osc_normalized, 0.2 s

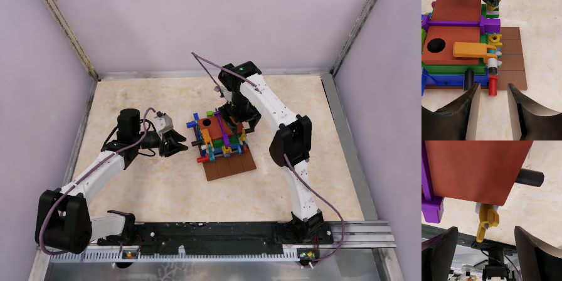R 333 -111 148, -4 0 -100, 45 -89 -2, 67. L 270 97 180, 22 -94 -25, -97 -24 6, 32. Camera -159 -17 945, 49 3 -87, 0 -100 -3

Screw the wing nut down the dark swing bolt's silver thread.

[-0.003, 0.002, -0.002, 0.011, 0.006, 0.217, -0.56, 0.000, 0.000, 0.000, 0.000, 0.000, 0.000, 0.24]
